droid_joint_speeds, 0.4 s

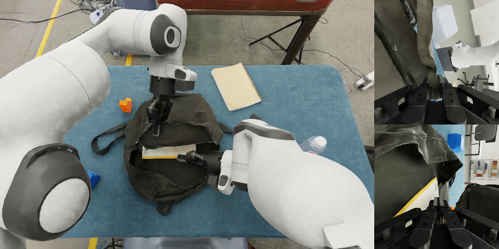R joints 40 16 -27 -149 111 117 66, 417 3 97, 23 86 -45, 12 43 90, 1. L joints 3 42 -29 -75 6 62 40, 471 77 232, -77 16 -62, -55 32 77, 10. Camera 216 -19 861, 39 1 -92, 1 -100 -1

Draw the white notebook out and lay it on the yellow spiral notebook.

[0.21, -0.13, 0.04, -0.03, 0.26, 0.52, -0.27, 0.53, 0.00, 0.00, 0.00, 0.00, 0.00, 0.00, 0.01, 1.00]
